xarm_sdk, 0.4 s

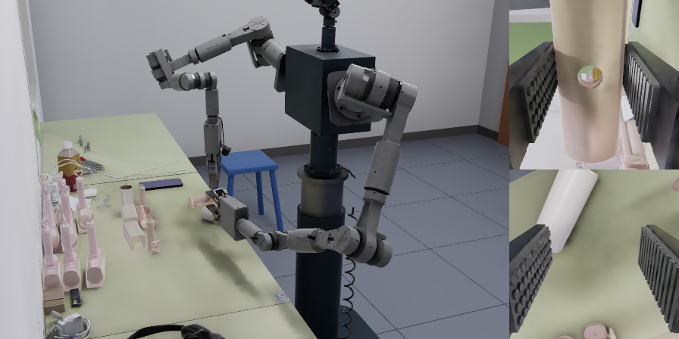R 322 -118 163, 0 0 -100, 40 92 0, 49. L 359 -19 140, 18 -98 0, 0 0 -100, 35. Base. Camera 767 1599 846, -30 -89 -34, -95 32 0
right.set_servo_cartesian([321.7, -117.6, 163.1, -179.8, -0.1, 156.6])
right.set_gripper_position(513)
left.set_servo_cartesian([358.9, -18.9, 140.2, -90.2, 0.1, -169.6])
left.set_gripper_position(369)
base.move(0.0, 0.0, 0.0)

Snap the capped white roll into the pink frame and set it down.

right.set_servo_cartesian([311.5, -135.7, 156.0, -179.8, -0.1, 150.8])
right.set_gripper_position(579)
left.set_gripper_position(261)
